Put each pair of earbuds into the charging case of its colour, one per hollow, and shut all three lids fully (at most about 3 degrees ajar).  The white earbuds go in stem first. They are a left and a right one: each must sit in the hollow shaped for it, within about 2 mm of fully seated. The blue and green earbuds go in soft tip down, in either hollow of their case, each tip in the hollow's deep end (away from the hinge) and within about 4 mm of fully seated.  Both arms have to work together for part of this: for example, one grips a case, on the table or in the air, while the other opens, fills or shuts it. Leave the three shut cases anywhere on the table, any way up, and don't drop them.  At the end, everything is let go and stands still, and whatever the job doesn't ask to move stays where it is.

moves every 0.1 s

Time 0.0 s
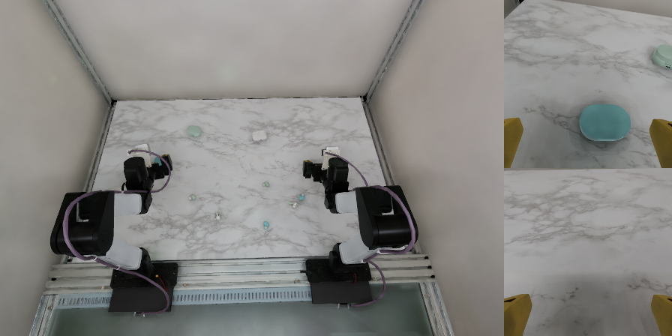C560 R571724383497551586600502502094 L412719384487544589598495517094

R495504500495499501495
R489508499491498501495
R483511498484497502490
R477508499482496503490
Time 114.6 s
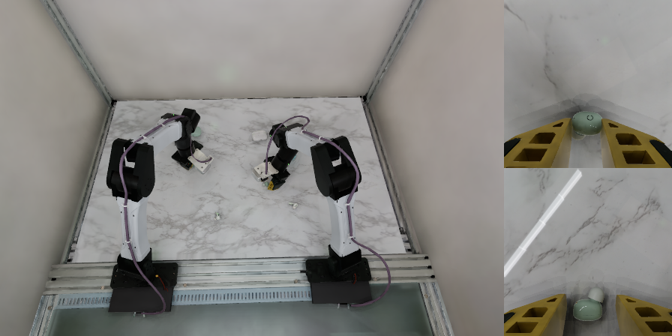C560 R517735367460586468441503581040 L446735386501600500442500419021

L498506497
L498503497
L499502497
L499501498
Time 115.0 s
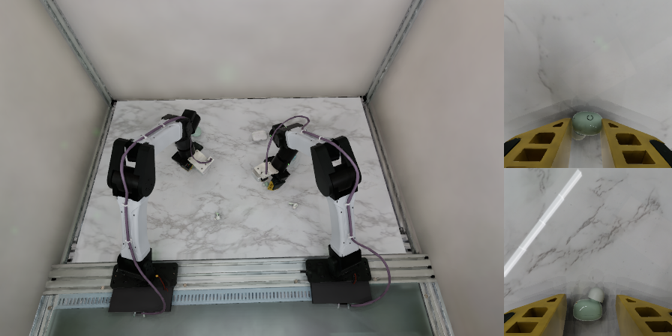C560 R517735367460586468441503581040 L446736386501600499441500419021

hold
hold
R501500499500500500495 L500500499500500500540
R501500499500500500495 L500500499500500500540
R501500499500500500490 L500500499500500500540
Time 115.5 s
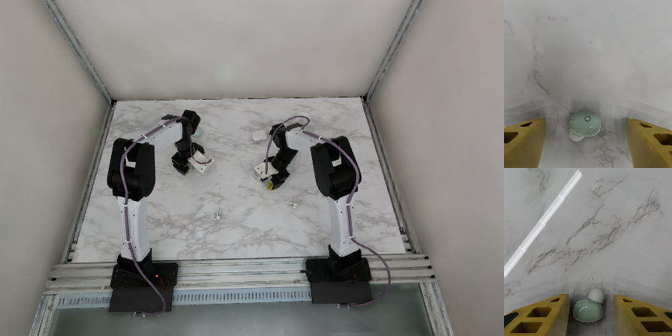C560 R516735367460586468441502581034 L446736385500600498441499419064

R501500500500500500490 L500499500500500500518
R501500500500500499490 L500499501500500500509
R501500500500500499490
R502500500500500499490
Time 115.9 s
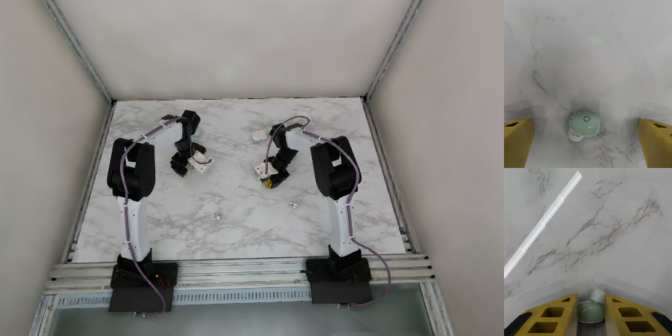C560 R516735367459585468441502581021 L446736385500600498441499419077

R502500500500500499490
R502500500500500499490
R502500500500500499495
R502500500500500499495
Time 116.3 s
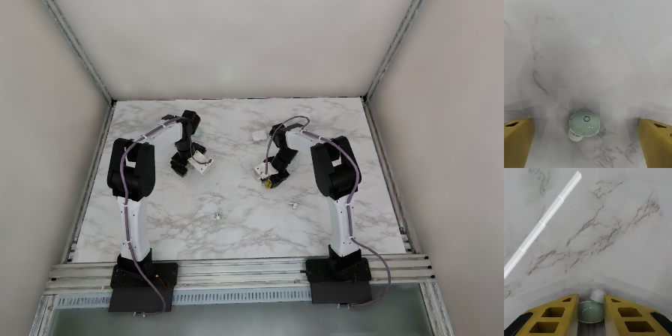C560 R516735367459585468441502581021 L446736385500600498441499419077

R501500500500500499495 L501486502501498499500
R501500500500500499505 L501474503501497499500
R500491502500502498500 L501466509503489498500
R498481505500504496500 L501462513504481498500
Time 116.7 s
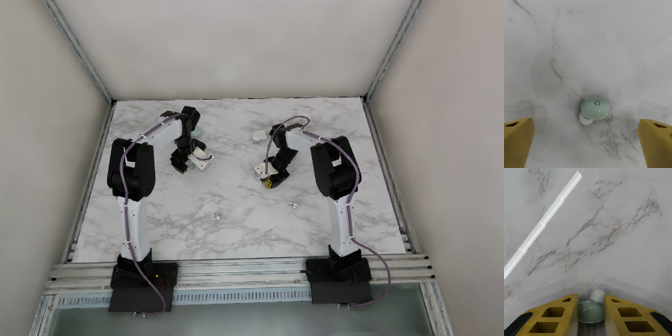C560 R516735367460586468442504581021 L446732388501600501444501417077

R493482510501511492500 L500465514505475497500
R487482517502516490500 L499469514505471496500
R481486523504521490500 L497474513505469495500
R478487528505523491500 L497476514505468495500
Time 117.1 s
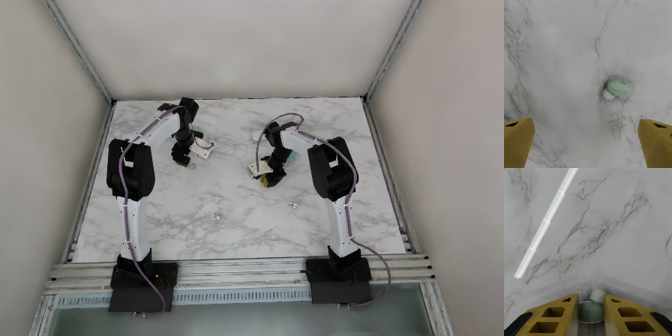C560 R514734368467590470454512588021 L447725393502600506464507407077

R477491531507525492500 L498476516506468494500
R475494535508527493500 L500475518507468493500
R473496536509528495500 L500477519506468492500
R472497537510528496500 L500478520507467491500
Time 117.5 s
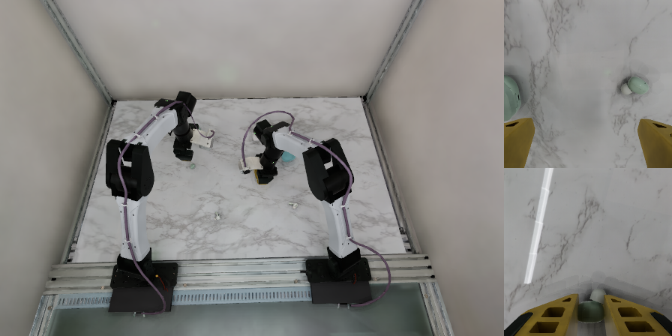C560 R510735372472594480478514596021 L446721398504599513491513401077

R471496538511528498500 L500480521507467491500
R469494539511529499500 L500484520506468490500
R467494539512529501500 L501485523507468489500
R467494539512529502500 L501487525508468489500
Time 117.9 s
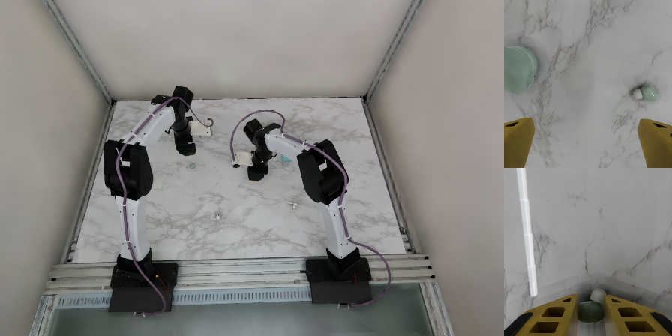C560 R504735376475596491504510599021 L445717401505598518519517403077

R467494538512529503500 L502490526508468488500
R466493538512529505500 L503492528508469487500
R464492537512529506500 L503492531509469486500
R464491537512529508500 L502493531510469486500
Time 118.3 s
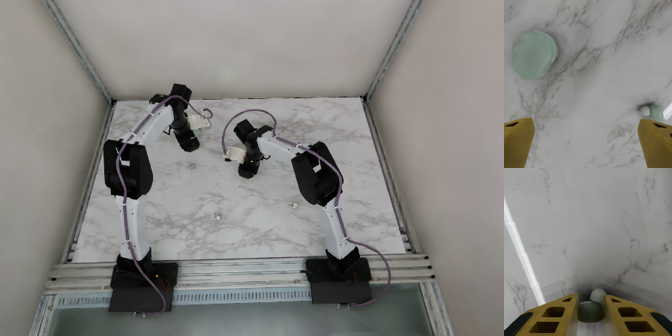C560 R498735381476597503530504595021 L444717406506597523546518413077

R463490536512529509500 L503493532510469485500
R463488535512528510500 L504494532510469484500
R462487535513528512500 L504497531509470483500
R461486534513528513500 L503498531509470483500
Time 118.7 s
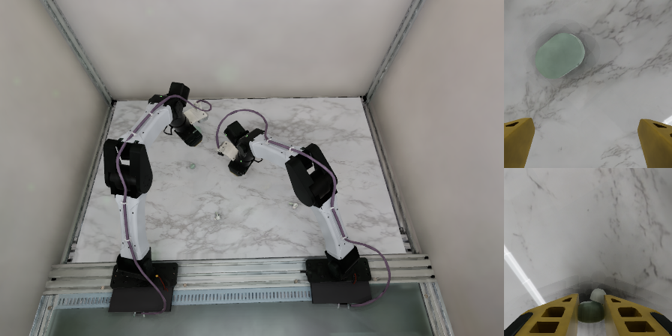C560 R491735384476596515554501584021 L444717411507595531569518430077

R460486533513528514500 L504499531510470482500
R460485533512527516500 L504500531510471482500
R464492530512523515500 L504503530509471481500
R469499528511519514500 L503507529508471481500
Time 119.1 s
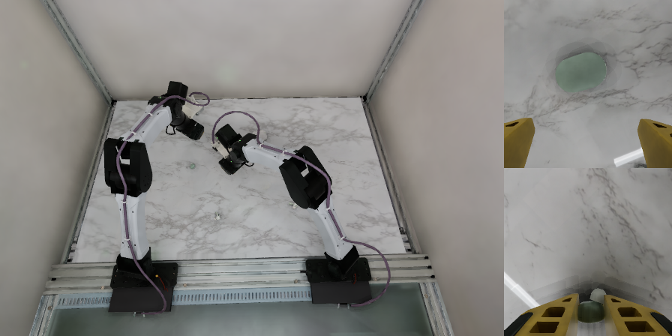C560 R484735387474593526572501570020 L443718417508592539587513452077

R476499524509513511500 L503512525507477483500
R482499520508508509500 L503514520506483486500
R486499516506504506500 L504513517506488489500
R488499514506502505500 L505510516506491491500
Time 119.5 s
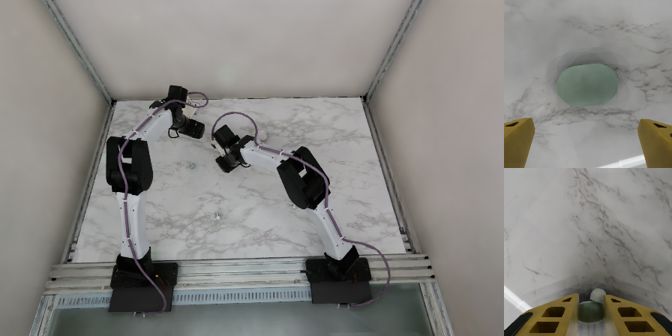C560 R481735389471591531577503564020 L443724420509590542594507466077

R489499513505501504500 L505507516506493492500
R489499512505501504500 L504506515506494492500
R490499511505500503500 L504506514505495493500
R492499508504500502500 L504507512505495493500
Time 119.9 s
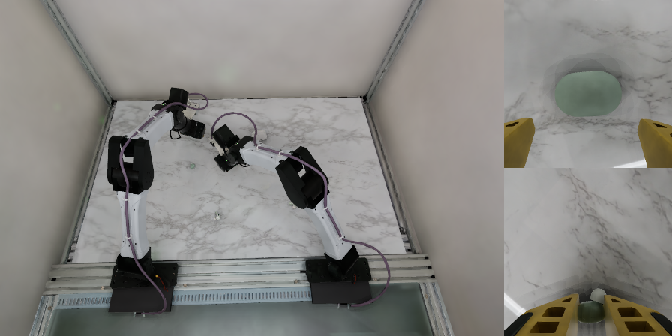C560 R479735391469589534578503563020 L443726422509589544595505470077

R495499505 L504506512505495493500
R498499502 L503503511504496493500
L503500511504497494500
L503498510504497494500
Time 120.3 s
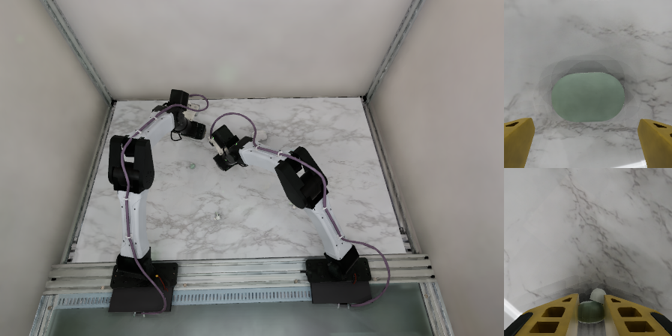C560 R478735392469588536578502563020 L443728422509589544596504472077

L503496510505498495500
L503496510505498495500
L504496510505498495500
L503497509504498495500
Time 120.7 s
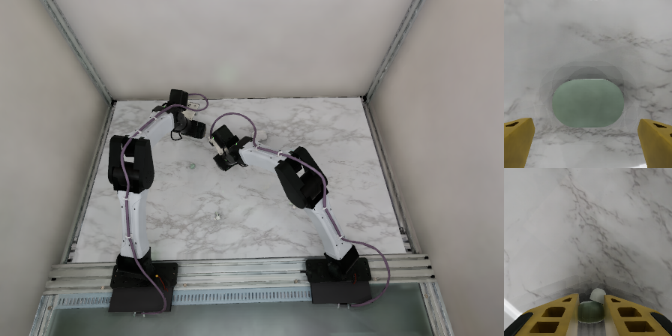C560 R478735392469588536578502563020 L443728423510588546596503473077

L502498506503499497500
L501499503
hold
hold
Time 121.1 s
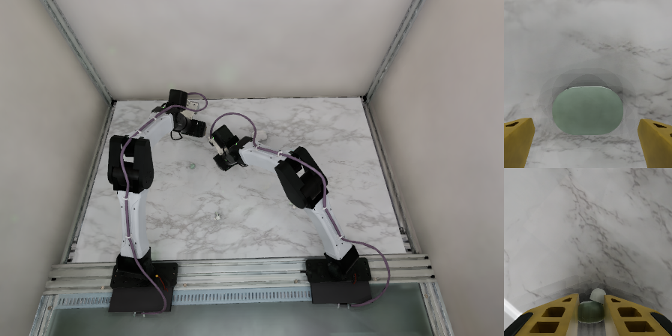C560 R478735392469588536578502563020 L444728424512587548596501474077

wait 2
L502504501500499500500
L503509502
L505512503
L505514502499498501500
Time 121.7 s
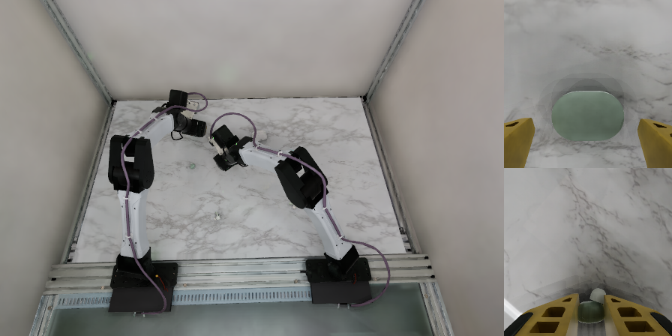C560 R478735392469588536578502563020 L444729425512586549597500475077

L504514502
L503512503
L503510505
L503508507
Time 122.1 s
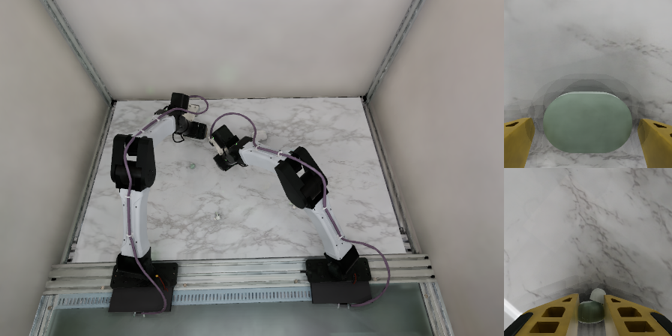C560 R478735392469588536578502563020 L444734425512587547597499476077

L503505507
L504501506
L504496507
L503495506
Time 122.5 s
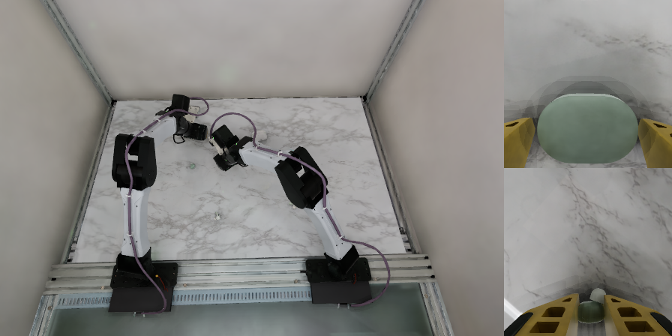C560 R478735392469588536578502563020 L444735425512588547597499476077

L503495506
L503495506
L503495506
L502496504
L500498502
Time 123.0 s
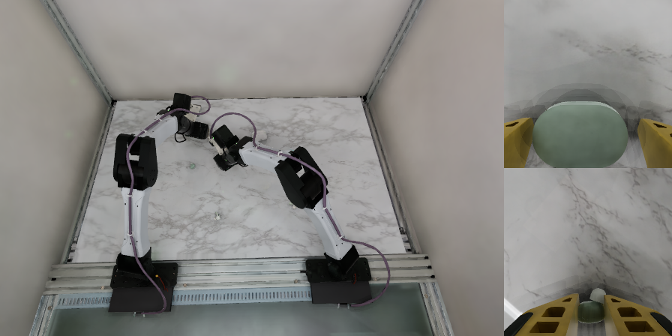C560 R478735392469588535578502563020 L445734427512587548597500476077

L498499501
L498500501
hold
hold
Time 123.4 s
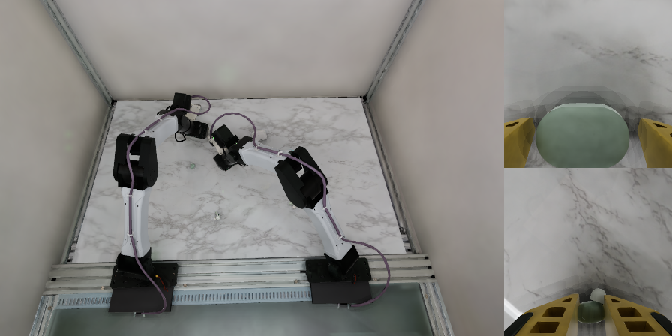C560 R478735392469588535578502563020 L445734427511587548597501476077

hold
hold
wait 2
R500500500500500500522 L500500499500500499495
R500500500500500500522 L500500499500500500495
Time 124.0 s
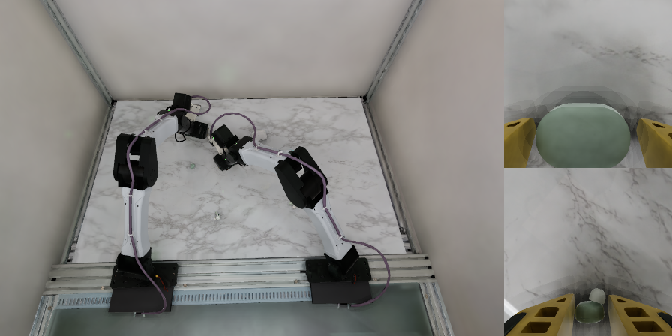C560 R479735392469588536578502563034 L445734427511587548597501476074

R499500500500500501514 L500500499500500500490
L500500499500500500490
L500500499500500500490
L500500499500500499490
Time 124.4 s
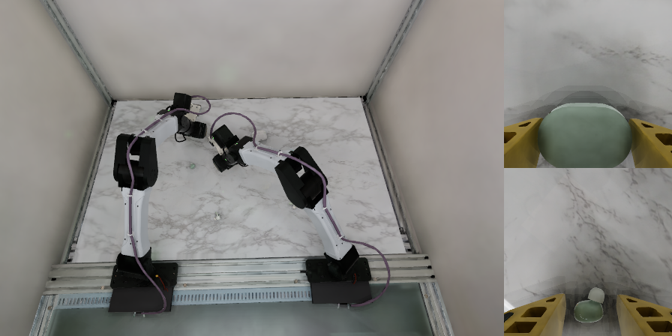C560 R479735392470588536578501563041 L445734427511587548597501476061

L500500499500500500490
L500500499500500500490
L500500499500500500495
L500500499500500500495
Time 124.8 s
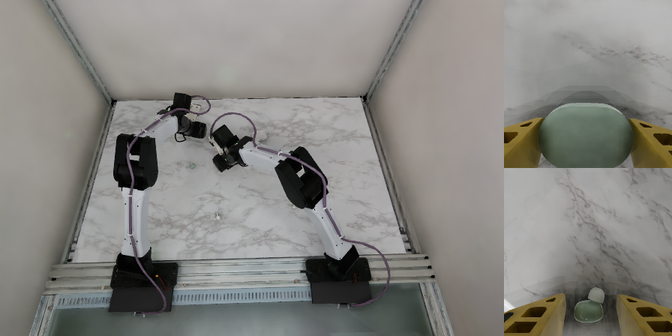C560 R479735392469588535578502563041 L445734427511587548597501476059

R502489497500499500500 L500500499500500500495
R507478495 L500501499500500500505
R520473490500496495500 L498492498500501500500
R533467484500492492500 L496483496499502500500
